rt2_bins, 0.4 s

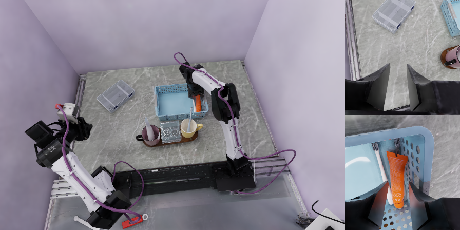R 433 -195 56, 24 -30 -92, -11 -95 28, 39. L 207 347 261, 85 -21 -48, -23 -97 2, 34. Camera -148 -1 940, 47 -3 -88, -10 -100 -2

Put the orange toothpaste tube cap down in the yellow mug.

0 127 128 121 128 128 128 143 128 128 128 128 128 128 157
